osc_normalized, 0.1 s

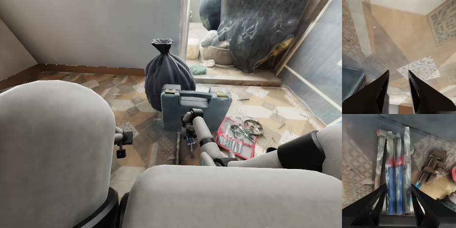R 471 -45 120, 6 -3 -100, 18 -98 4, 52. L 417 338 131, 22 -5 -97, -13 99 -8, 40. Base. Camera 60 60 779, 69 2 -73, 3 -100 0

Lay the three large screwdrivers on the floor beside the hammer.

[0.012, 0.090, -0.012, 0.014, -0.036, -0.005, -0.05, 0.000, 0.000, 0.000, 0.000, 0.000, 0.000, 0.10, 0.000, 0.000, 0.000]
